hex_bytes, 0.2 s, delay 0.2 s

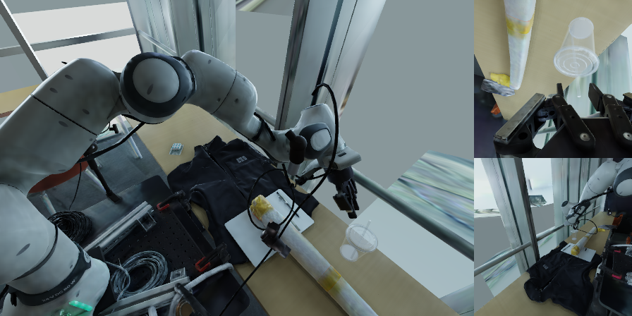R 360 590 380, 41 76 -51, 57 22 79, 40. Camera 804, 0 69 72, 100 0 0

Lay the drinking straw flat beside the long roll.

7C07F082A8147F18258A0
